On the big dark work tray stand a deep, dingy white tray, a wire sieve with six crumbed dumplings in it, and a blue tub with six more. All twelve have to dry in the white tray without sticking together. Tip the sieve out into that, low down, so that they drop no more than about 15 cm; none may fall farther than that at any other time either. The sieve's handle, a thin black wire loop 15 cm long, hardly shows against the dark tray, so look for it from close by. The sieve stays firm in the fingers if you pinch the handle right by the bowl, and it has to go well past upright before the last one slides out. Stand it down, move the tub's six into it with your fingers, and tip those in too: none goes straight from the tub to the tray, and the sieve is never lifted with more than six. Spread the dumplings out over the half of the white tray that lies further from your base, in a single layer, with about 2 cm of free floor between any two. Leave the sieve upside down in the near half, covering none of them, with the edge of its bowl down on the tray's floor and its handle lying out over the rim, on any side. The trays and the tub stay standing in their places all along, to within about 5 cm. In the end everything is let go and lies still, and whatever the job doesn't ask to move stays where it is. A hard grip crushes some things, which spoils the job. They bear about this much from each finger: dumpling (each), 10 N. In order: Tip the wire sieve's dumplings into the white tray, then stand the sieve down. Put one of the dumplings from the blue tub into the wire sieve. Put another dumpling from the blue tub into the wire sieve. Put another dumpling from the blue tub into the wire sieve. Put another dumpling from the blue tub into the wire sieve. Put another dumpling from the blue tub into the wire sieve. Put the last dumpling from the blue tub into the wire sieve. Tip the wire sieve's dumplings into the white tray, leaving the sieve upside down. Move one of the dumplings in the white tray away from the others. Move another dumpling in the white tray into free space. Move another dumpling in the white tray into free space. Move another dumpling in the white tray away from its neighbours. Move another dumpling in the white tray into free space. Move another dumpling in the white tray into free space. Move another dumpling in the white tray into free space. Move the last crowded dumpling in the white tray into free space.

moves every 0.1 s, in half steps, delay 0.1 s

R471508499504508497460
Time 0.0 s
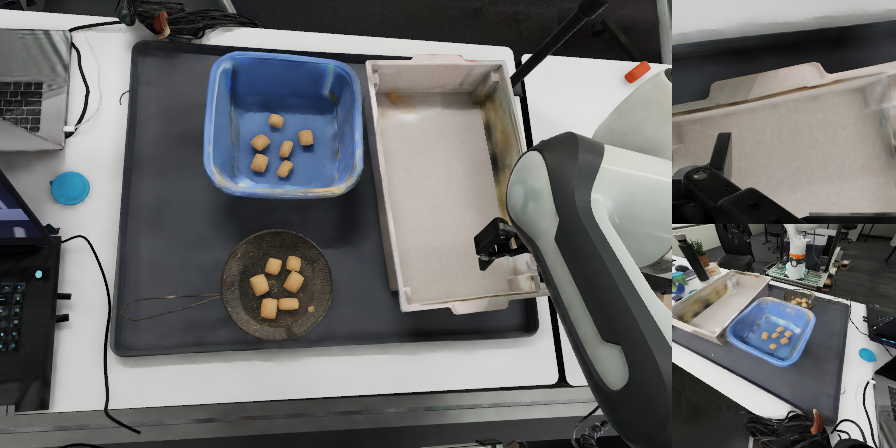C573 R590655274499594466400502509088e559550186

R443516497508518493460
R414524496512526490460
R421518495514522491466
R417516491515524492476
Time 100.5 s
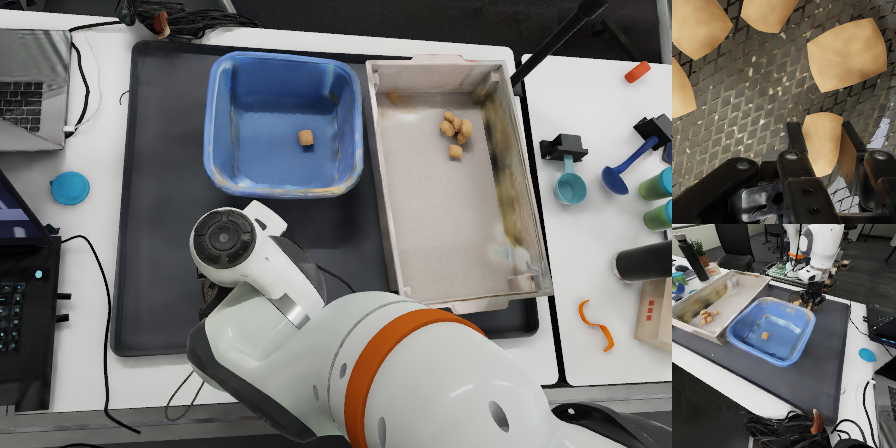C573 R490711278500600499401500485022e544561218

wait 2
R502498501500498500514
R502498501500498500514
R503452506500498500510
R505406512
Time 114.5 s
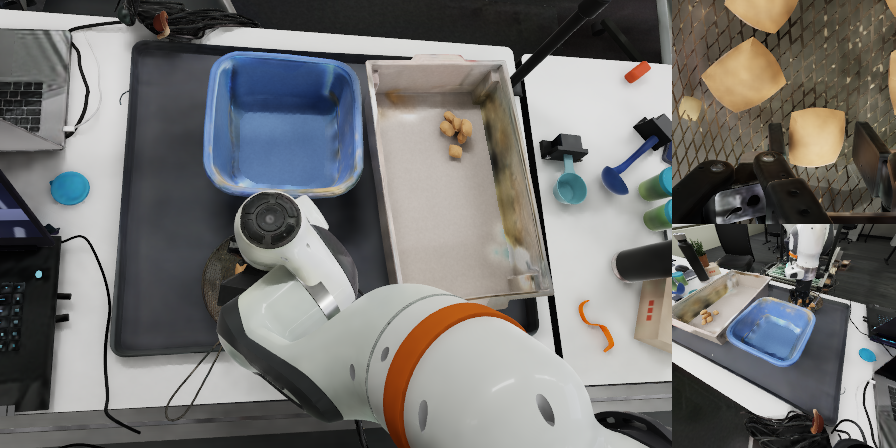C573 R502709285500600500402500517041e547559216

R494372468505504496500
R487398439511510492500
R482428414515514492500
R485458411514516491500
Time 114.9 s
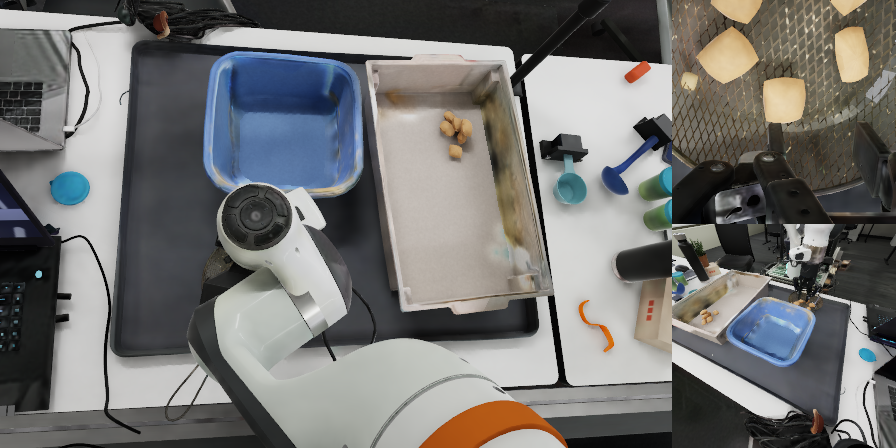C573 R499694283501600505402500521041e545554202

R482476405515520492500
R475484408520524492500
R473488414522524493500
R471488413525524491500
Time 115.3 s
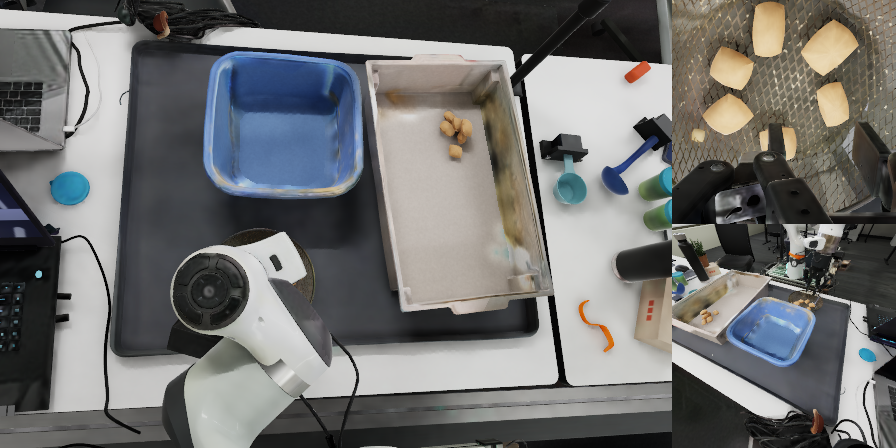C573 R494690270506599511405502530041e543551187

R474488416525522491500
R479486424525522491500
R489488447520516492500
R495490457517514493500
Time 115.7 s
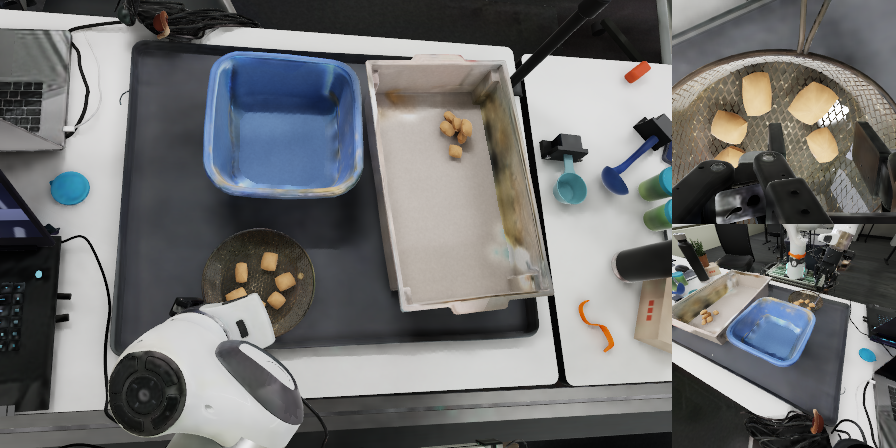C573 R487688258511597521408501540041e540551176

R499492463514514494500
R498494465513512493500
R499496468511512492500
R500496470509510491500
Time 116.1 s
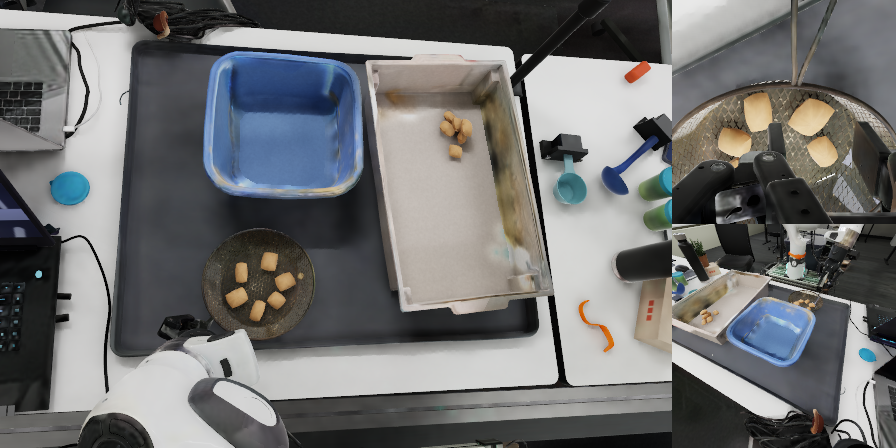C573 R485687252513595527411499546041e540552168

R501496476506508492500
R502496479506506492500
R501496480505506494500
R501496480505506494500
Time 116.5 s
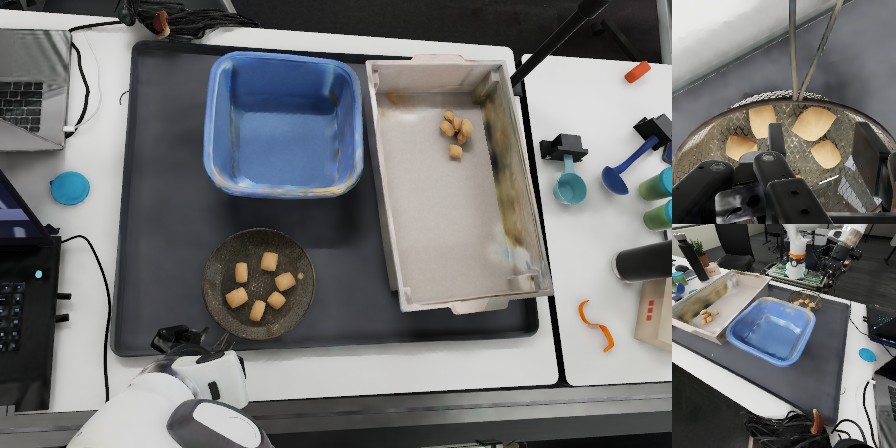C573 R484687249516594530413499549041e539552164

R502498483505506494500
R505498487503504495500
R506500492503504495500
R507500495
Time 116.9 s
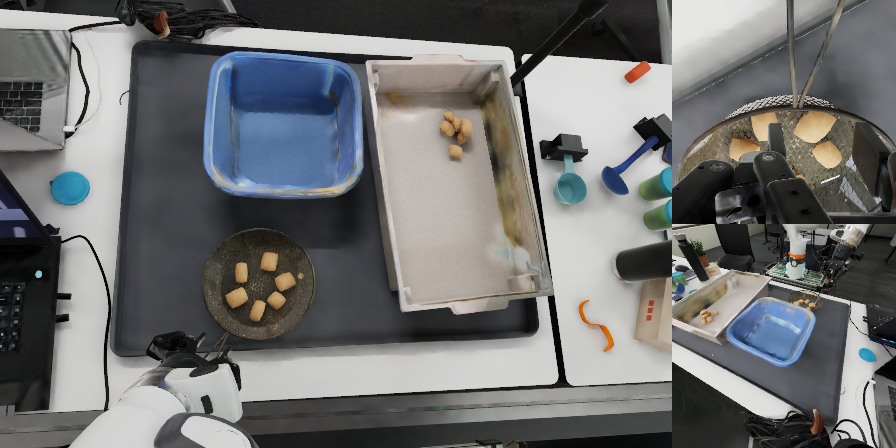C573 R483686247517593532414498551041e539553162

R507500495
R509500496
R506500497
hold
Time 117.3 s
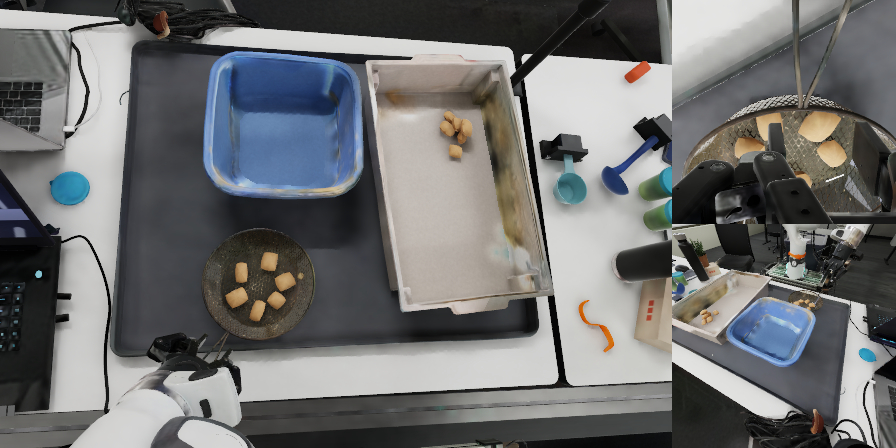C573 R483686246519593532414499551041e539553161

hold
hold
hold
hold
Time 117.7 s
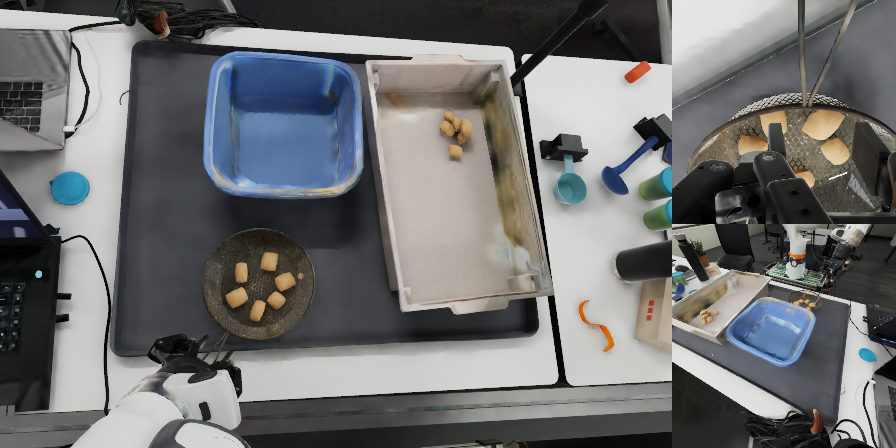C573 R484686246520592533414500551041e539553161

hold
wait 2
R497530501
R498556504501498498500
R495556504
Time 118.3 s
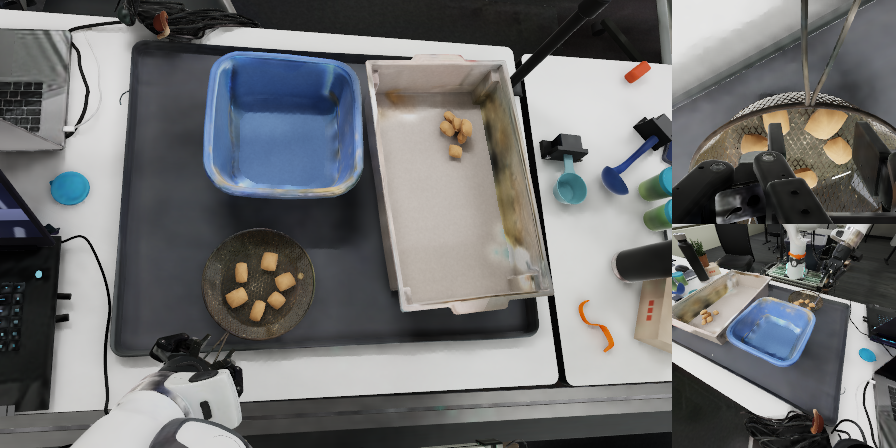C573 R485687247521592533415501552041e537553161

R490564502
R484562501497498505500
R482560500499498506500
R480550499498498508500
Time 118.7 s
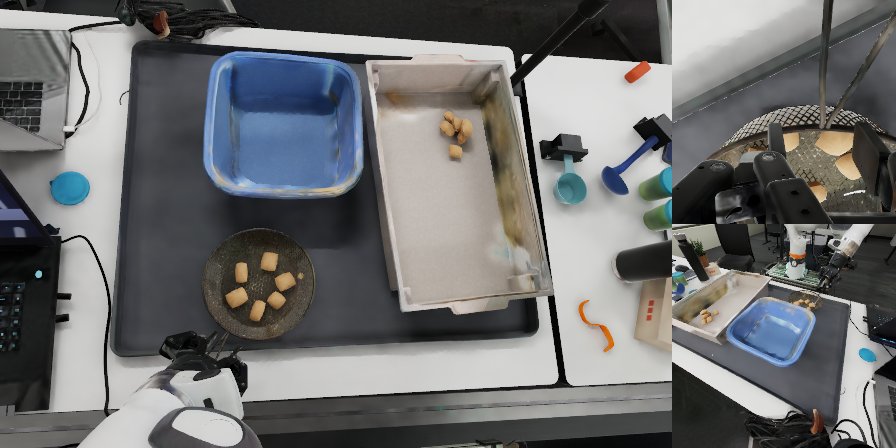C573 R486695248524590535415502552041e532554168

R481540501496498507500
R484532505496498507500
R485526508498498508500
R486520506498496508500
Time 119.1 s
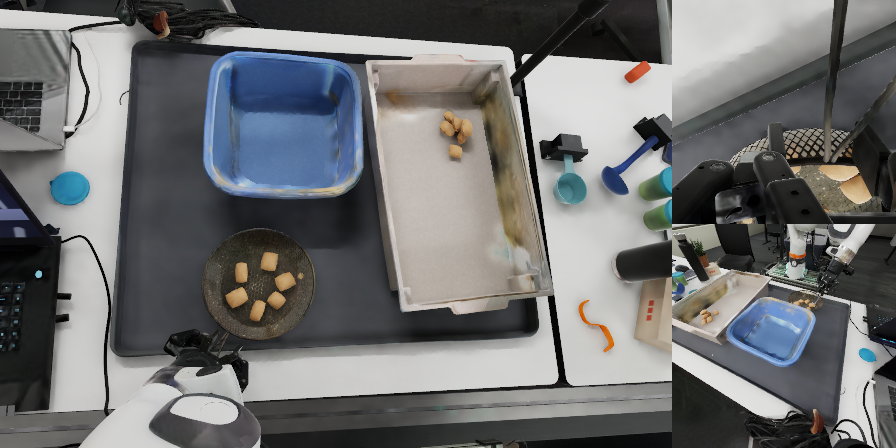C573 R487701248525590535415503552041e527554174

R489516508498496508500
R493512510498496508500
R494506512499496506500
R493502514501496507500
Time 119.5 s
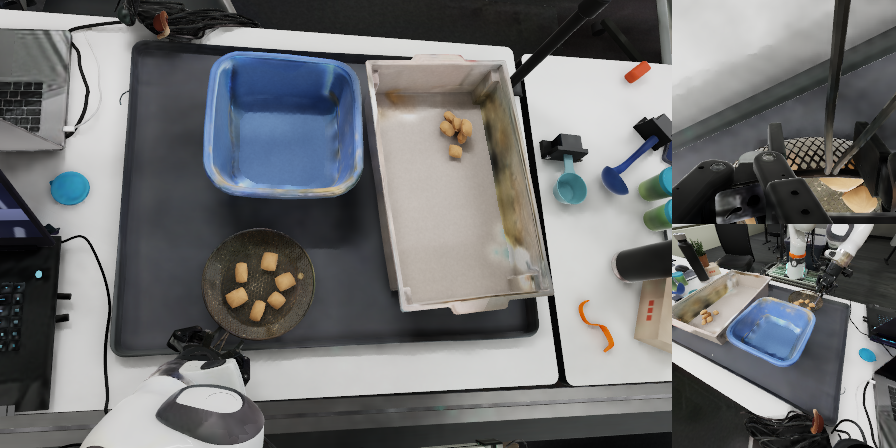C573 R487704250524591534415503553041e525555177

R491500509502494505500
R488498505502494505500
R489498503500494504500
R489498503500494504500
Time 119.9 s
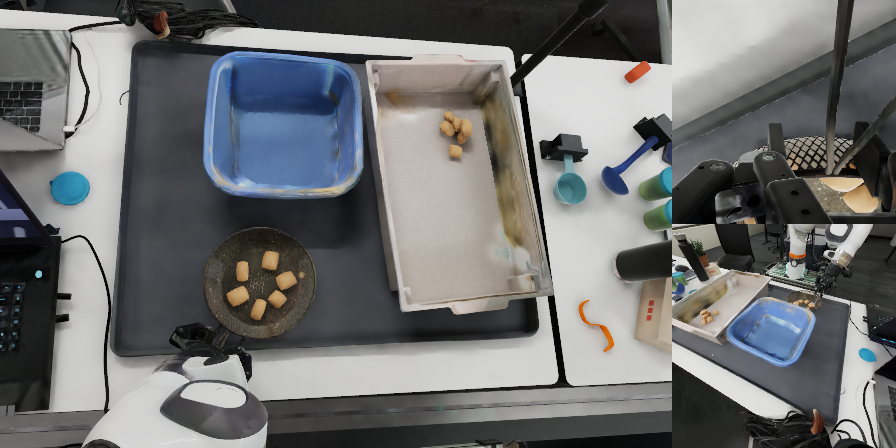C573 R487704250524591534415502553041e525555177

R489498503500494504500
R491500504500496504500
R494500503
hold
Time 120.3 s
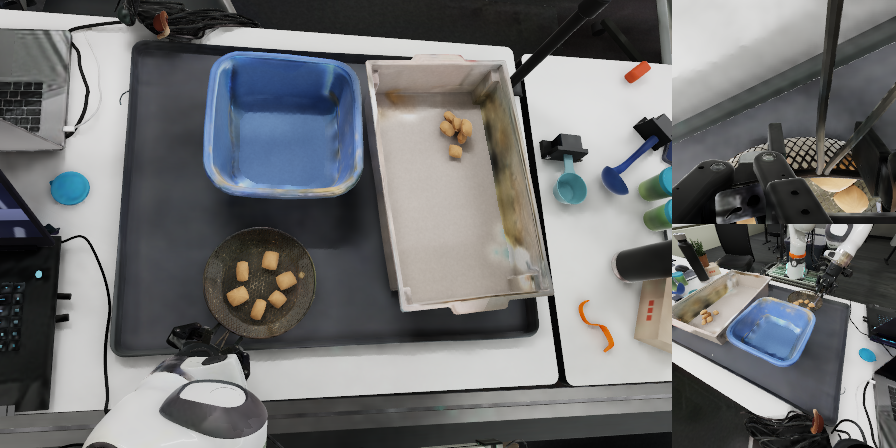C573 R486704251522591535414501551041e525555177

hold
hold
hold
hold
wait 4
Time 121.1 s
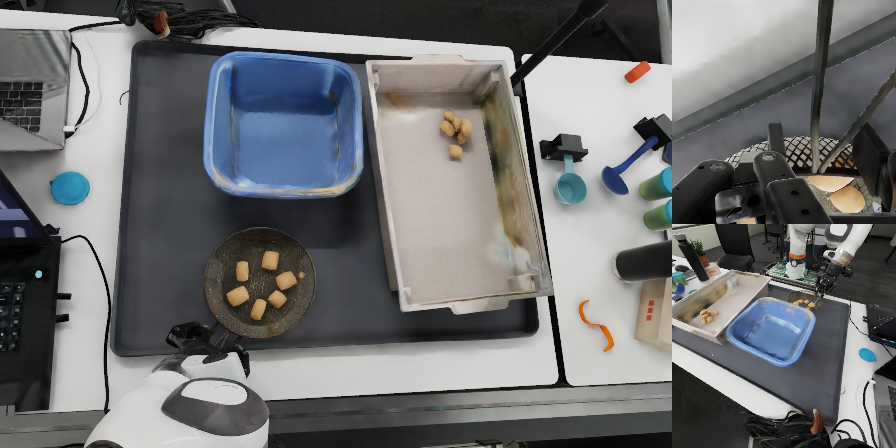C573 R486704251521591535414500551041e525555178

hold
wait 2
R503500499500500500460
R503500499500500500460
R503500499500500500464
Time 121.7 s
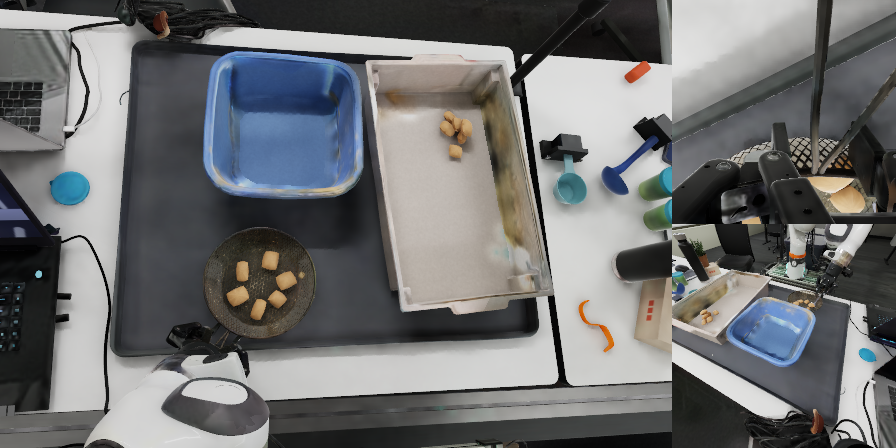C573 R486704251521592534414500551032e525555178

R501500498500500500474
R501498498500500500484
R501498498500500500486
R504450497494496503486
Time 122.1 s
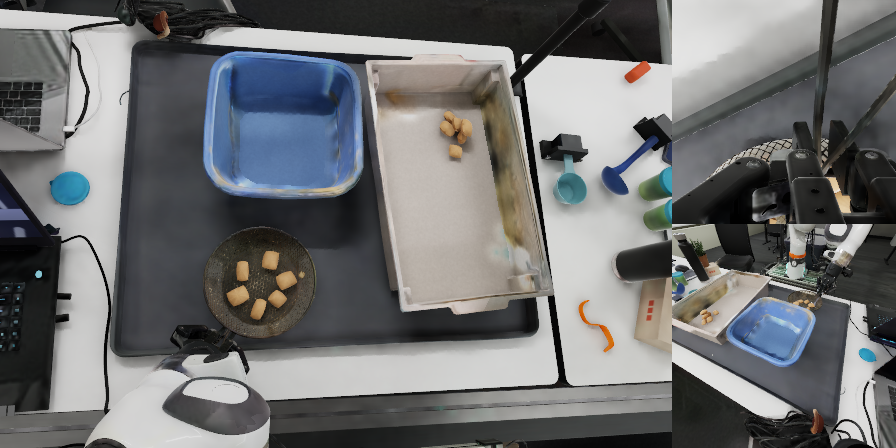C573 R486704251521592534414500551015e526555178

R505402496488494505486
R513360496485486508490e618480381
R522326491479478505490e641490346
R516344490483478507490e623496354
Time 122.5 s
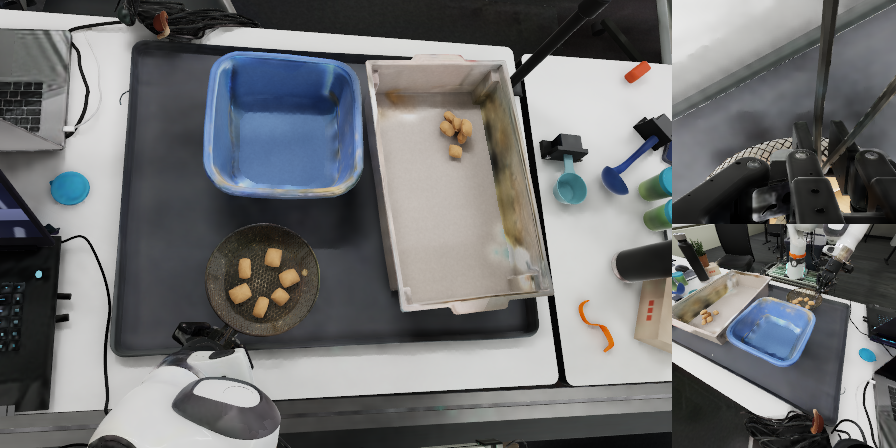C573 R488698252519593532414500551015e532553175

R519316494486472511490e636508334
R508344493492474512490e614512354
R516334495494470511490e616524355
R542354510495466509490
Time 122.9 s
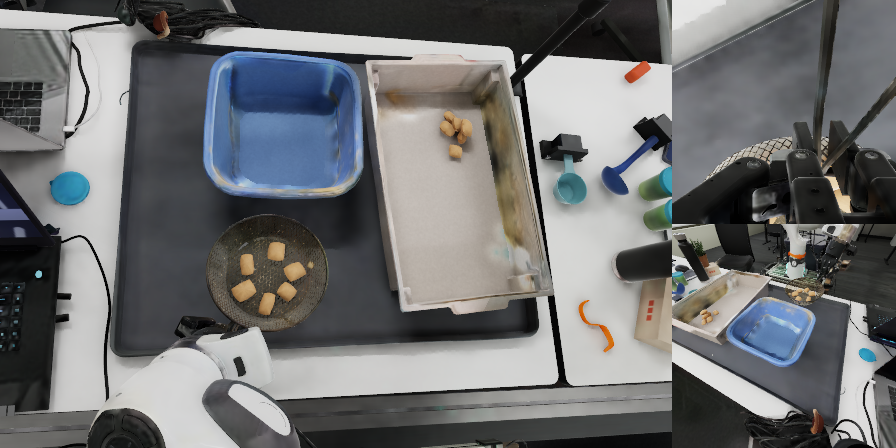C573 R491681253515596525410502544015e545552163

R566368530495462506490
R578402545495464506490
R577434551495466504490
R569460549495468504490
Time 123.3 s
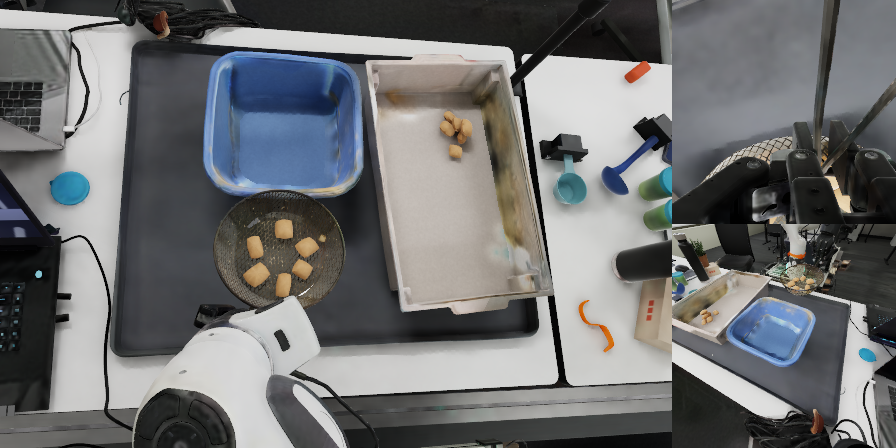C573 R500665259509597524405501530015e557554152

R549472537496474503490
R547474545499474502490
R550474555502474501490
R559472569504472502490
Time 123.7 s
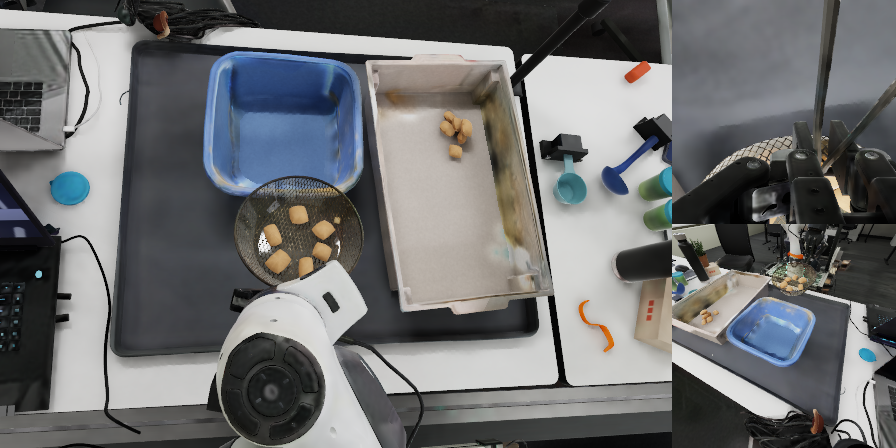C573 R510663264505598521402501519015e560554152

R548474563504476502490
R550476569504476502490
R549474575504474500490
R555472585504470500490
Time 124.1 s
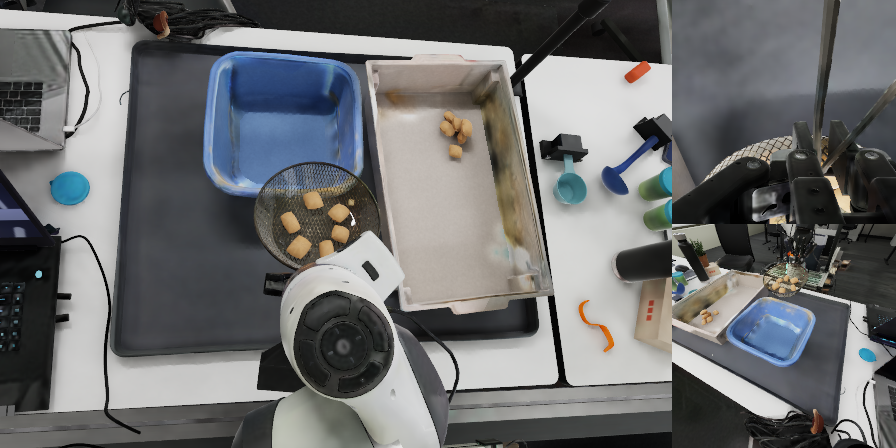C573 R519663271503598520400501509015e561553155

R544472575504476502490
R548472577502474501490
R552472579503472499490
R560470585503470499490
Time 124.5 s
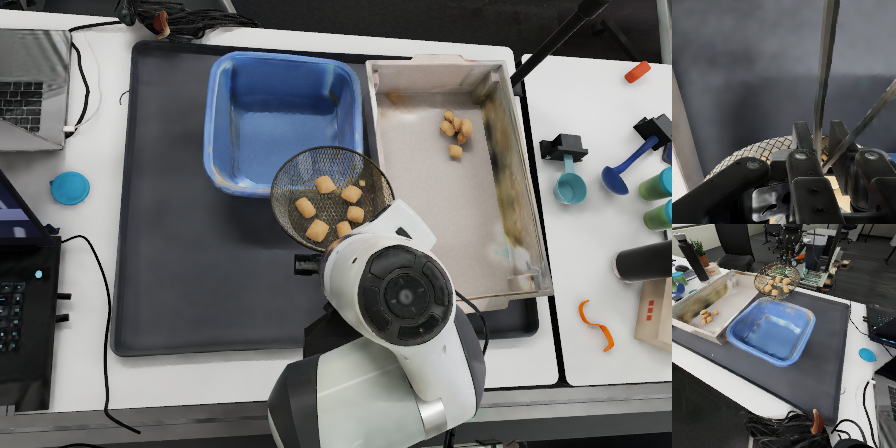C573 R528663278500598519400501499015e561552160

R549470575503474499490
R553472575504474497490
R557472577502472496490
R566470582502468496490
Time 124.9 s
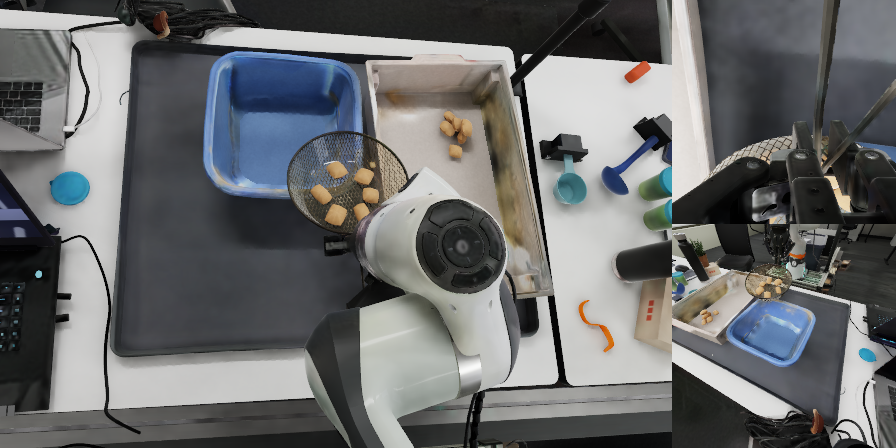C573 R537662286499598517401501488015e562551166

R555470572502474496490
R557470572500474496490
R560470572498472495490
R567468575498468495490
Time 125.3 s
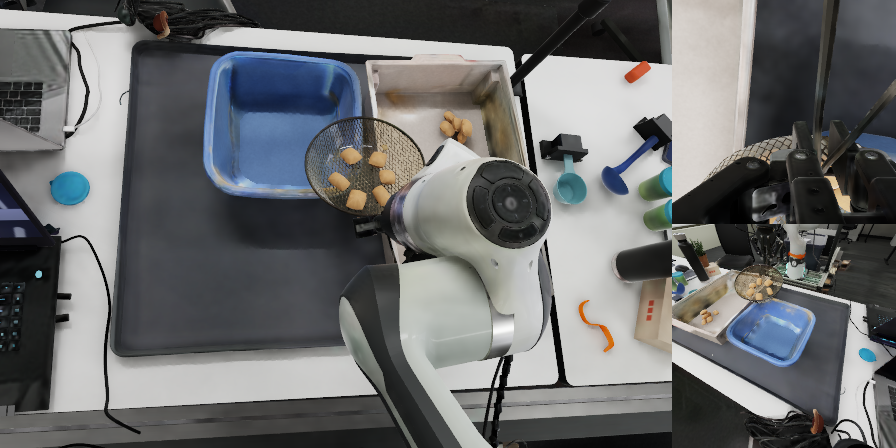C573 R546662294499599517403503477015e562550173

R554468564497472496490
R556468565497472496490
R555468567497470496490
R561468573496466498490
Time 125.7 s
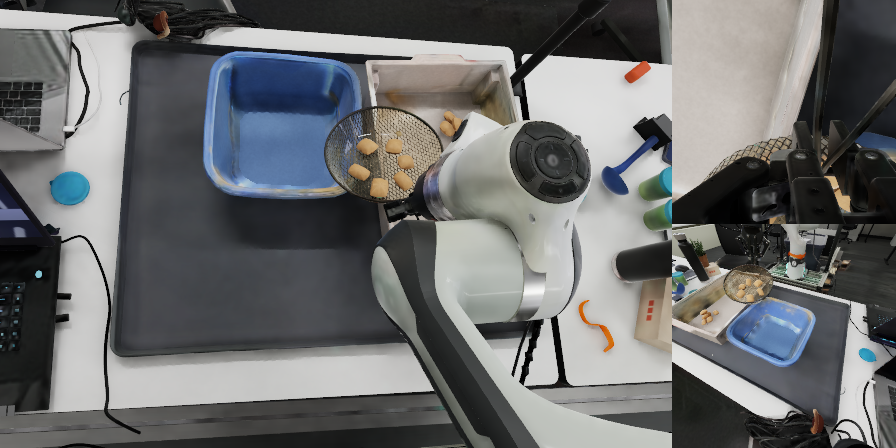C573 R557662301501599514407506465015e562550180

R546468562496472498490
R549468566496472500490
R547468570496470500490
R556466574496466500490
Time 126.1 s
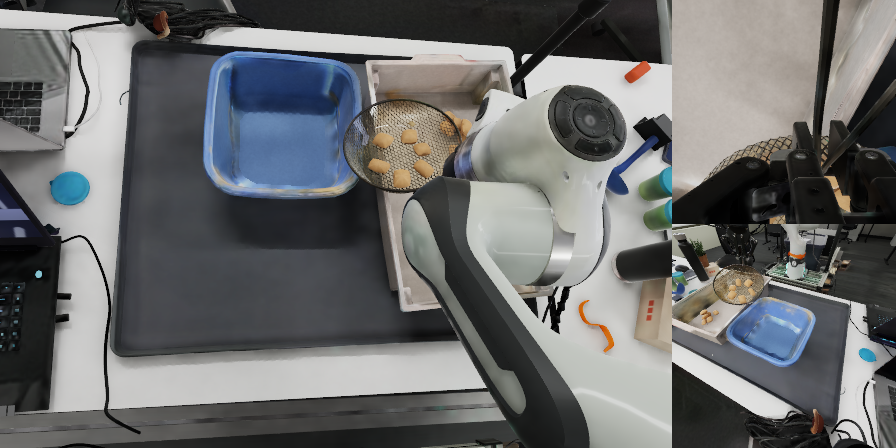C573 R568662307503599512412508453015e561551188

R545466566497472501490
R547468570498472499490
R550468573496470498490
R556466579496466498490
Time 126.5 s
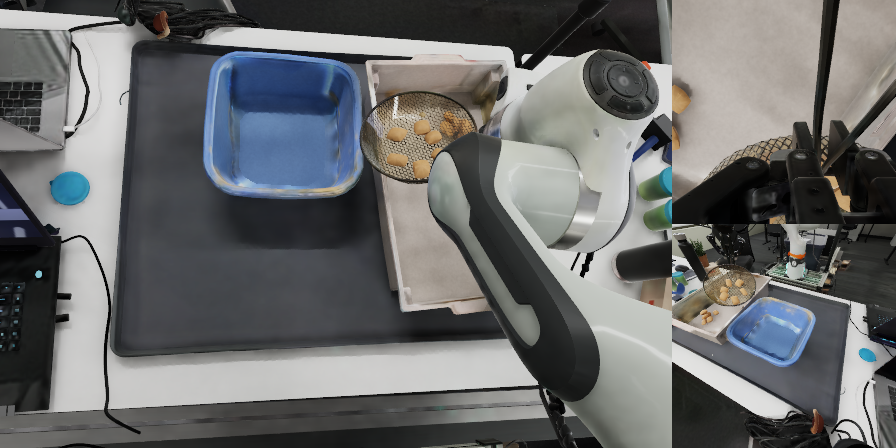C573 R578661313505599509419510442015e560552196

R545468570497472501490
R547468574496470498490
R548466577496468495490
R551464583497464494490
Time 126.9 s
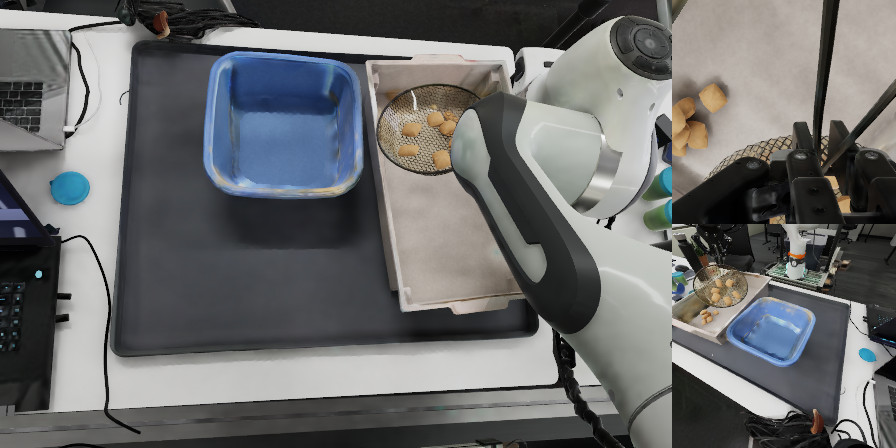C573 R587661320509599506428511432015e558554205

R551462588495462488490
R550460589494460481490
R539460581492462476490
R529458574493464469490
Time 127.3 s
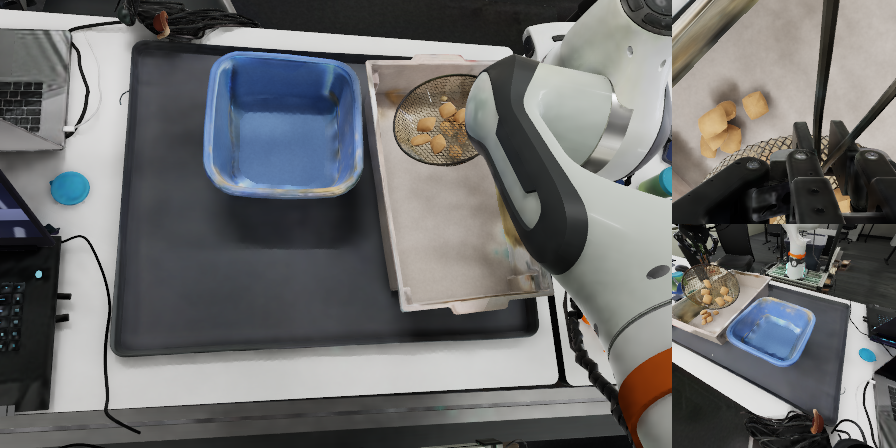C573 R597659329517599505441514420015e557558214

R515456562493466465490
R504454554494466463490
R489452546496468460490
R481452542497470458490
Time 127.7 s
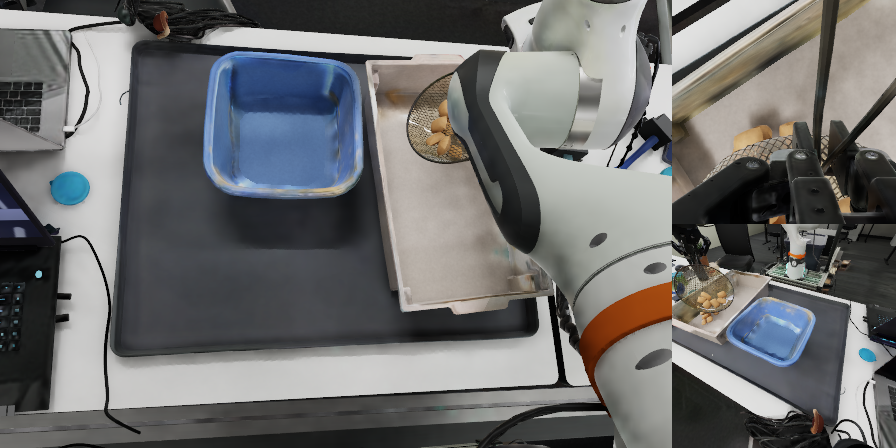C573 R602658335535594504458519411015e555561220

R473452538500474457490
R468454535502478456490
R465456529502480458490
R459460522502482458490
